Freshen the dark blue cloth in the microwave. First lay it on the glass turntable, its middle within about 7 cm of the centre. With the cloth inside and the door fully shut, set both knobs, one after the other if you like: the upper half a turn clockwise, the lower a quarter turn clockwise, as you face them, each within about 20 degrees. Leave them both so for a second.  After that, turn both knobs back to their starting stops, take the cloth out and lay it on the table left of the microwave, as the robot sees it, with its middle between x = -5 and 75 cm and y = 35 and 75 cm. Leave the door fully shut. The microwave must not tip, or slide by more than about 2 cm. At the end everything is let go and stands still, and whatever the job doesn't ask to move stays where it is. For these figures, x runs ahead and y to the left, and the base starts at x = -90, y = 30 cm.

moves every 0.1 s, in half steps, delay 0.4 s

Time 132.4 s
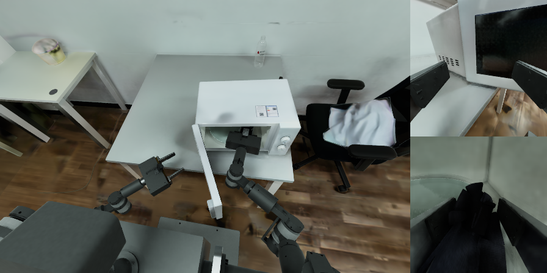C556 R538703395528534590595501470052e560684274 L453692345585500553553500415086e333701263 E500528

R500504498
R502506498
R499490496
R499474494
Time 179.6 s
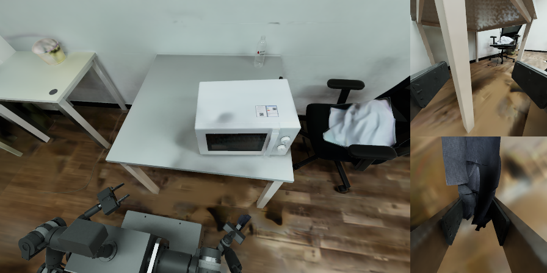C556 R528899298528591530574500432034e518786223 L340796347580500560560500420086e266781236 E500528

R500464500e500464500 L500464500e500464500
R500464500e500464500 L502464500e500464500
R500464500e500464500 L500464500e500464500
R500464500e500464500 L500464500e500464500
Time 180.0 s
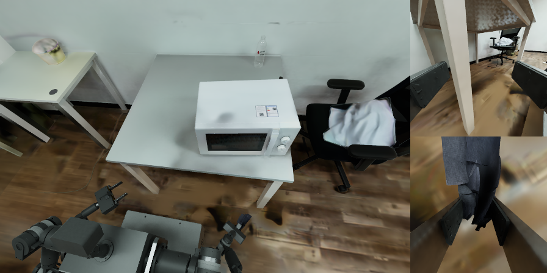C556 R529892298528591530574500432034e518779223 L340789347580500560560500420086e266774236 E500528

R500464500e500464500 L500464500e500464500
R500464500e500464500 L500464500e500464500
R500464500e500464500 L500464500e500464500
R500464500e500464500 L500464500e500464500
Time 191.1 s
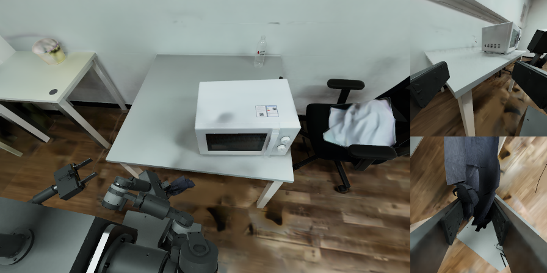C556 R434723319527595516550500413033e464685281 L340703347580500560560500420086e266689236 E500528

R501496528502492498500
R501496528502492500500
R501496528502492500500
R501496528502492498500
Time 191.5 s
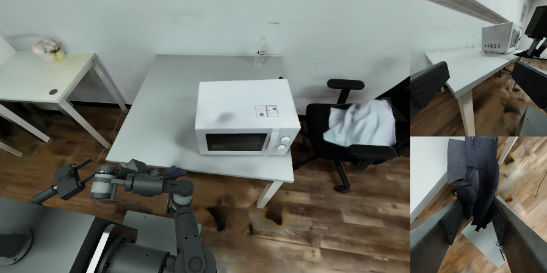C556 R427710327527594519557501418033e466664301 L340703347580500560560500420086e266689235 E500528

R499496529502492498500
R499496518
R501498518500494500500
R502500524500492500500
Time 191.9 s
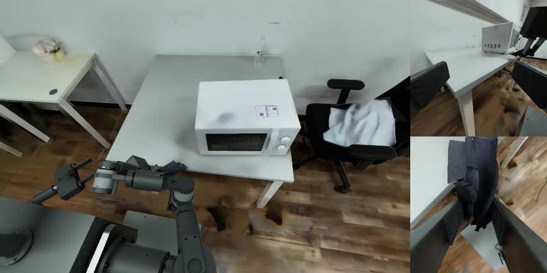C556 R427709333527594522562501422033e467662303 L340703347580500560560500420086e266689235 E500528

R503502528502492498500e500504498
R503502530502492498500e497506496
R501502528500492500500
R501500528502492500500
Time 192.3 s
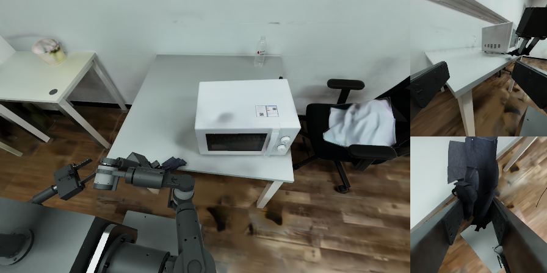C556 R427708338526594524566501425033e468660304 L340703347580500560560500420086e266689235 E500528

R502500524502492500500
R502502524502492498500
R503502526502492498500e498504498
R503502528502492500500e497506496
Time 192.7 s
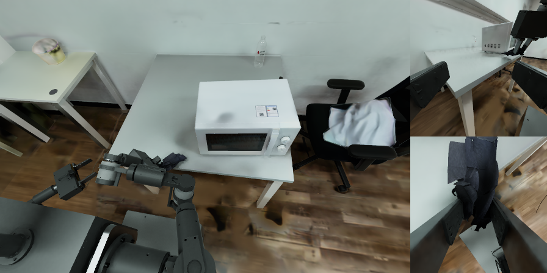C556 R428709344526593526571500429033e468660304 L340703347580500560560500420086e266689235 E500528

R503504528500492500500
R503504528500492498500
R503504526502492498500
R503504526502492500500
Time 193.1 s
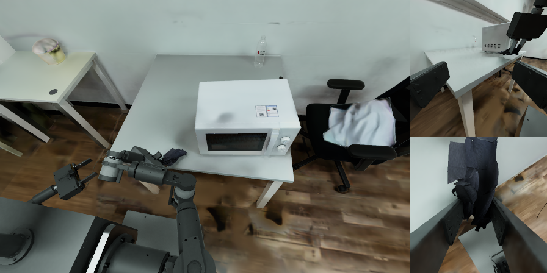C556 R428709349525592529575501434033e469659305 L340703347580500560560500420086e266689235 E500528

R503504528502492500500
R503506528502492500500e497506496
R503506528502492500500e497508494
R503506528502492500500
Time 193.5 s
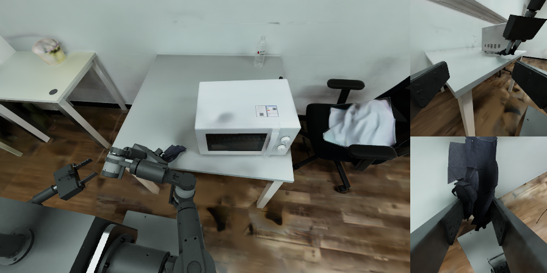C556 R428710354524592531579500438033e469659305 L340703347580500560560500420086e266689235 E500528

R502504520
R501504518500494500500
R502504524500492498500
R503504526502494498500
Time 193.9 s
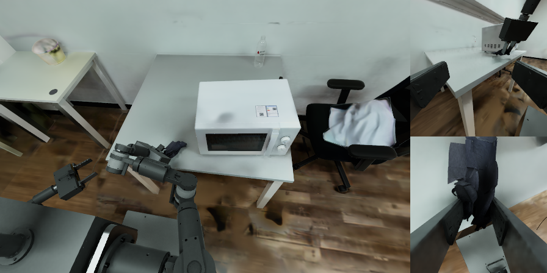C556 R429712361522591534583501444033e470659305 L340703347580500560560500420086e266689235 E500528

R502504522502494500500
R502504520502494500500
R501504518502494500500e495506497
R500504514e495508495
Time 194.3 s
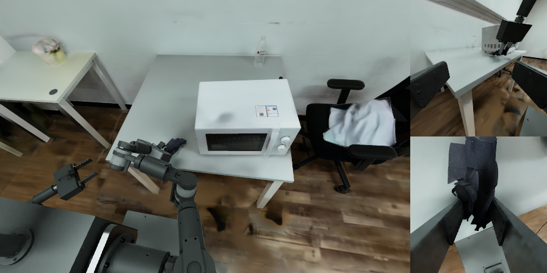C556 R430713366521591535585500448032e470658305 L340703347580500560560500420086e266689235 E500528

R502506512500496500500
R500504512
R502504512500496500500
R502506510
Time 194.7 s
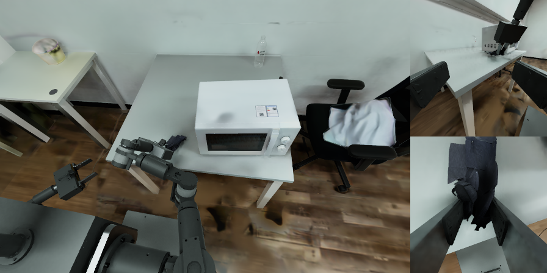C556 R431713370520590538587501451032e470658305 L340703347580500560560500420086e266689235 E500528

R502504510500498500500
R499504508500496498500
R499504508
R501502508
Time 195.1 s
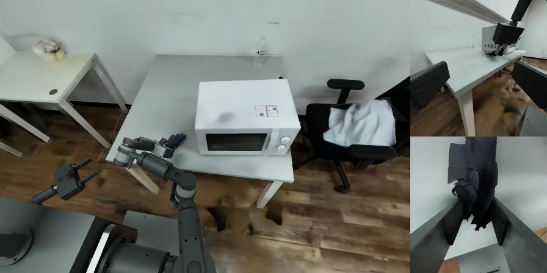C556 R430714372519590538589501454032e470659305 L340703347580500560560500420086e266689235 E500528

R501502506502498500500
R501502504
R499502504
R501502504
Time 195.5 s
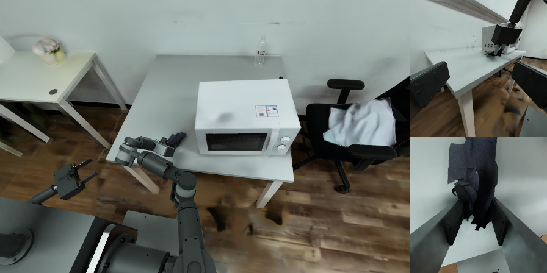C556 R431716374519590538590500455032e470658305 L340703347580500560560500420086e266689235 E500528

R500504502
R500506500
R500506500
R500506500
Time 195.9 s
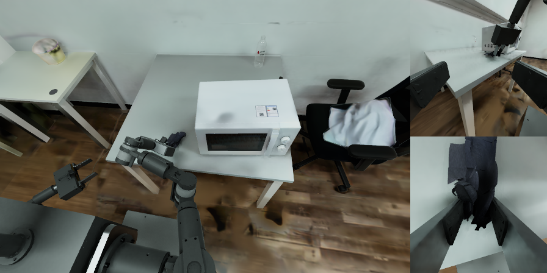C556 R431716375519590539590501456032e470658305 L340703347580500560560500420086e266689235 E500528

R500506500
R500506500
R500504500
hold
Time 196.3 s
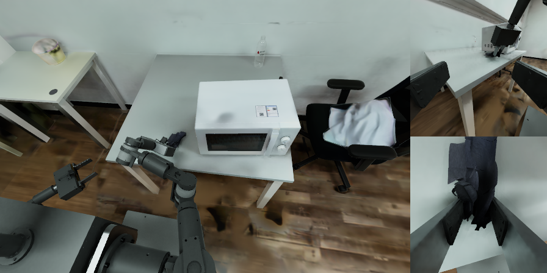C556 R431717375519590539590501456032e470658305 L340703347580500560560500420086e266689235 E500528

hold
hold
hold
hold
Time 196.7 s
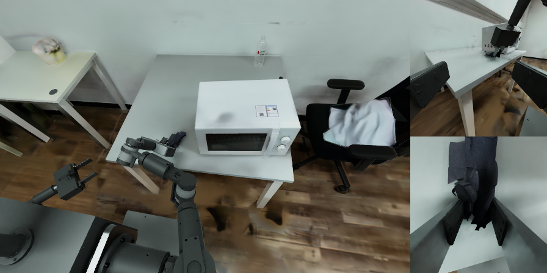C556 R431718376518590540590501457032e470659305 L340703347580500560560500420086e266689235 E500528

R500502502500498500514
R500504502
hold
hold
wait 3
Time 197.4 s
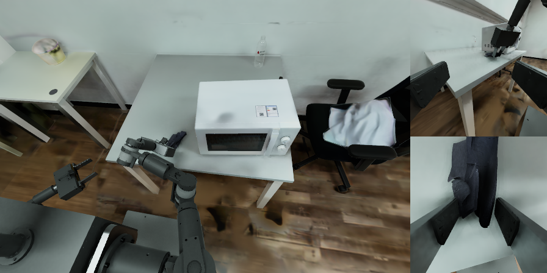C556 R430718376518590540590501457046e470659305 L340703347580500560560500420086e266689235 E500528

R500500500500500500509
R500500500500500500509
hold
hold
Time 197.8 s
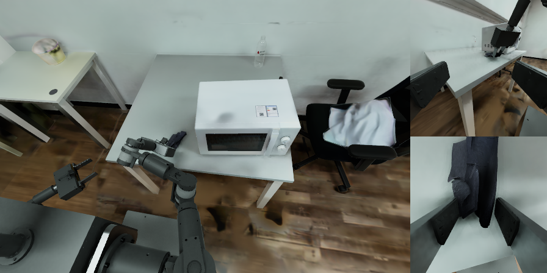C556 R430718376518590540590501457046e470659305 L340703347580500560560500420086e266689235 E500528

hold
hold
R500500500500500500511
R500500500500500500511
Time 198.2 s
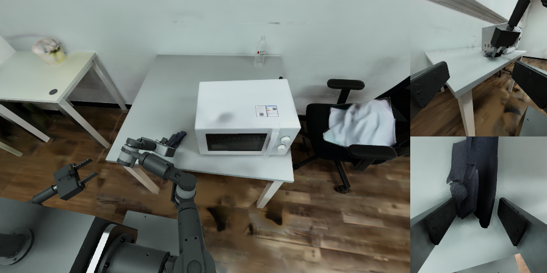C556 R430719376518590540590501457054e470659305 L340703347580500560560500420086e266689235 E500528

hold
hold
hold
hold
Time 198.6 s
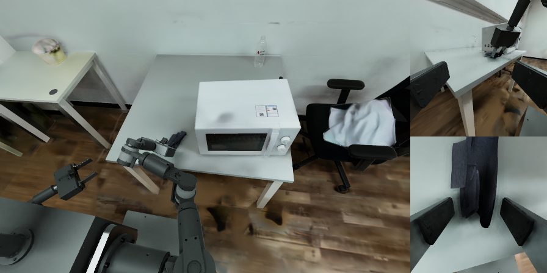C556 R430719376518590540590501457064e470659305 L340703347580500560560500420086e266689235 E500528

R499478492500500500506
R496458487500500500506
R491448481500500500508
R490446477502502500507
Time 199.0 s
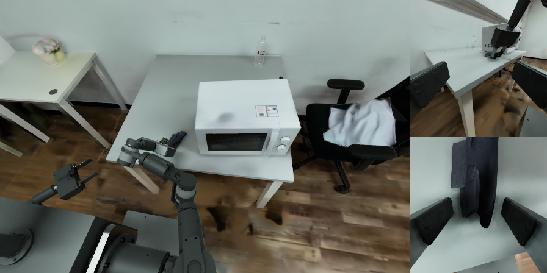C556 R430719376518590540590501457065e470659305 L340703347580500560560500420086e266689235 E500528

R485448462504502499507
R481448451506504497505
R480448445508504497506e476508492
R477450441508504497500e481494497
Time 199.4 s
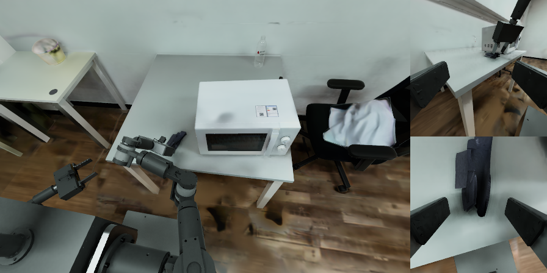C556 R430712373519590540590500457075e470657306 L340703347580500560560500420086e266689235 E500528

R485474464
R497492492
hold
hold
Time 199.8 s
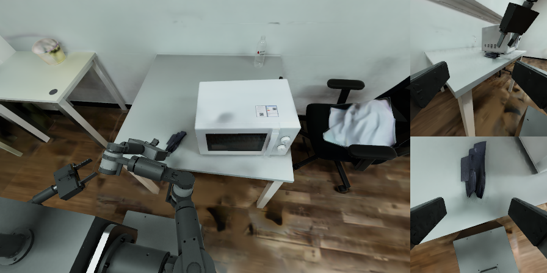C556 R426700362522588543589500454085e468656305 L340703347580500560560500420086e266689235 E500528

hold
hold
hold
hold
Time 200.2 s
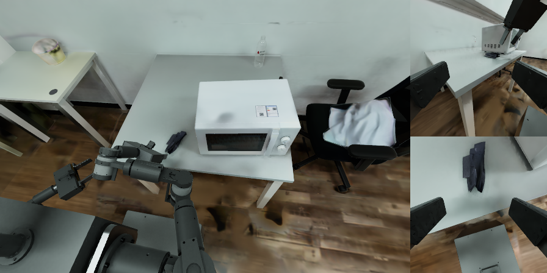C556 R424697359522587544589501454086e467655306 L340703347580500560560500420086e266689235 E500528

hold
hold
hold
hold
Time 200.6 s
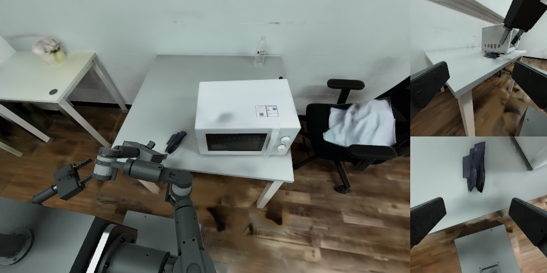C556 R424697359522587544589501454086e467655306 L340703347580500560560500420086e266689235 E500528

hold
hold
hold
hold
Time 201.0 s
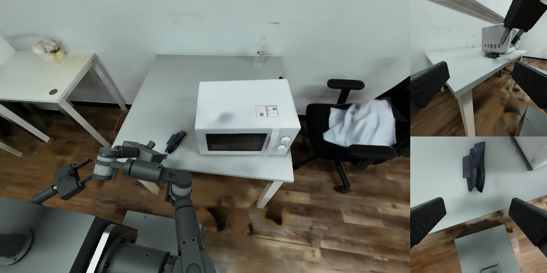C556 R424697359522587544589501454086e467655306 L340703347580500560560500420086e266689235 E500528

done
